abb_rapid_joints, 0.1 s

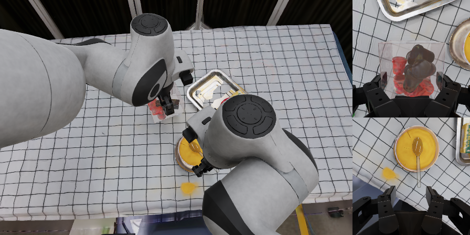R joints 42 -32 -15 -169 -11 137 -43, 273 -94 175, 0 0 -100, 58 -81 0, 50. L joints 7 13 -30 -132 9 144 -5, 484 37 125, 0 -2 -100, -94 -34 1, 78. Camera 158 4 779, 38 -1 -93, -3 -100 0
T_ROB_R: MoveAbsJ [42.1,-31.9,-14.6,-168.8,-11.3,137.1,-42.6], vmax, fine, tool0;
T_ROB_R: g_MoveTo 49.6;
T_ROB_L: MoveAbsJ [7.3,13.3,-30.4,-131.9,9.1,143.7,-4.6], vmax, fine, tool0;
T_ROB_L: g_MoveTo 77.7;

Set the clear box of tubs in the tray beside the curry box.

T_ROB_R: g_MoveTo 49.8;
T_ROB_L: MoveAbsJ [2.3,18.9,-28.4,-123.5,13.3,139.1,-15.1], vmax, fine, tool0;
T_ROB_L: g_MoveTo 37.5;
